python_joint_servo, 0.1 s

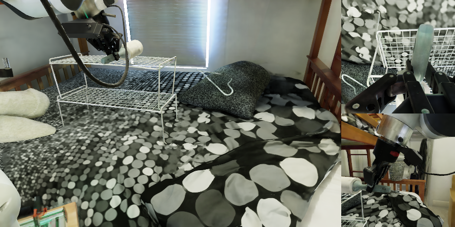R joints 36 -16 18 -128 -1 139 10, 343 468 445, 32 31 -90, -70 71 -1, 22. Camera 213 -356 628, 33 82 -46, 91 -40 -5
arm.servo_j([0.633, -0.283, 0.313, -2.235, -0.024, 2.430, 0.181])
arm.gripper.move(0.022)

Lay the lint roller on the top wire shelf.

arm.servo_j([0.625, -0.097, 0.324, -2.025, -0.055, 2.353, 0.157])
arm.gripper.move(0.000)
